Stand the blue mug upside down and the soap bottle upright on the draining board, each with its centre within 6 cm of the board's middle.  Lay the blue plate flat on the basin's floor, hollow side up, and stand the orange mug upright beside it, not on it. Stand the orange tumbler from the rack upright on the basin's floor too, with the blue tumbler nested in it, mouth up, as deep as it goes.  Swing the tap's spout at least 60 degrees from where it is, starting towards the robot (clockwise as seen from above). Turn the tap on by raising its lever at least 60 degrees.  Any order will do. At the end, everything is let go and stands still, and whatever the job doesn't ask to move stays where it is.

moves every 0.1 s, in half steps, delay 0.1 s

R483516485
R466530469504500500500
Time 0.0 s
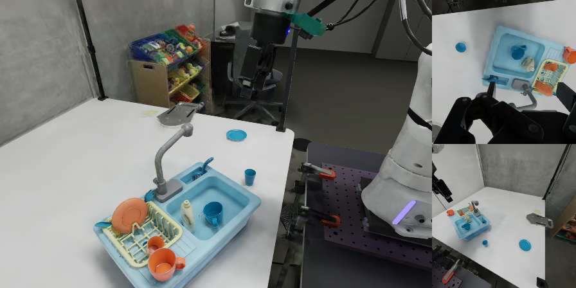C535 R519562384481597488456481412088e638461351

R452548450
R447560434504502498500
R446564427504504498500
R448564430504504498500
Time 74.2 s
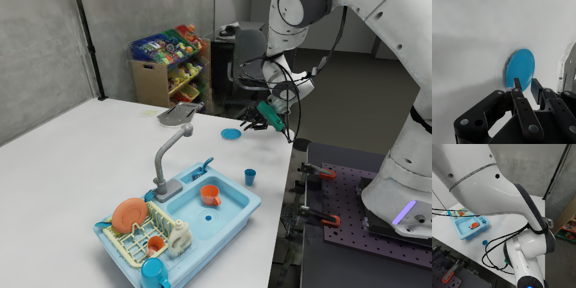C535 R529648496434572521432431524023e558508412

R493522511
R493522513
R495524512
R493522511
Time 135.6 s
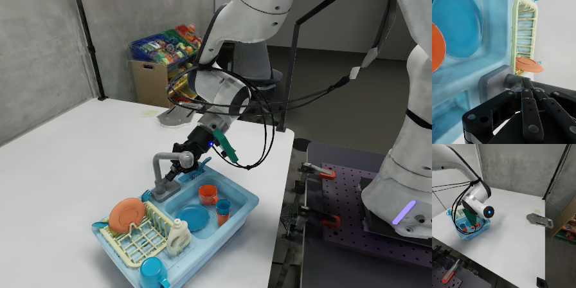C535 R465621381439549438466413465000e547489371

R508502497
R508506497
R506506496
R504504496
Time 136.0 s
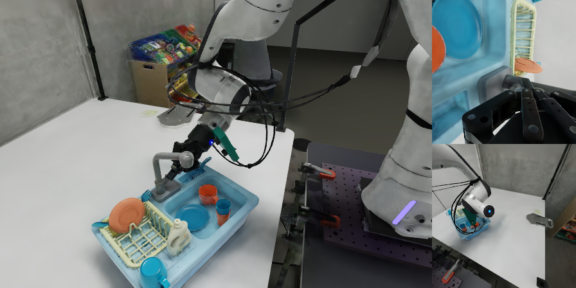C535 R466621381440550438465413465000e547488371

hold
hold
hold
R517494511
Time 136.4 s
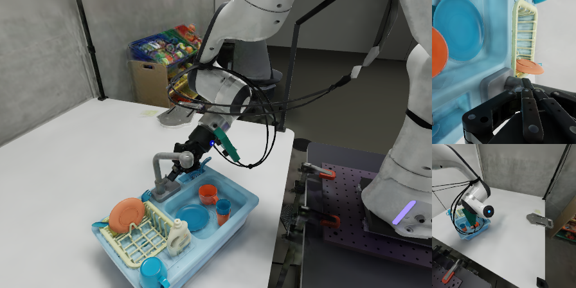C535 R466621381440550438464413465000e547488371

R536488523
R551476540500500500527
R556466551500502502527
R543464544498502504525
R540454547498500506540
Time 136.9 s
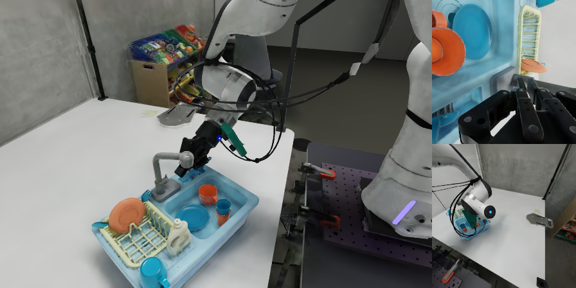C535 R473620386441553439462415463017e550486372

R540450551495498508540
R529456544496498506540
R517464536496500506540
R506472525496500506540
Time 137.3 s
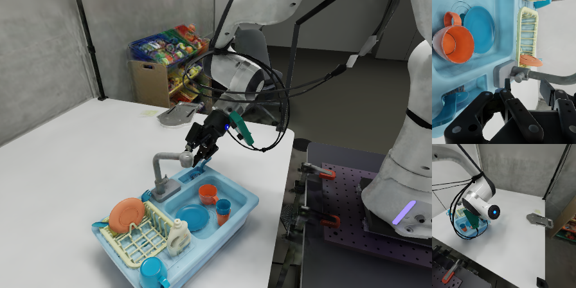C535 R478615393441553439463415463053e553482374

R499478516496500504531
R497482514494498504521
R497486512494498504512
R497488512494500504500
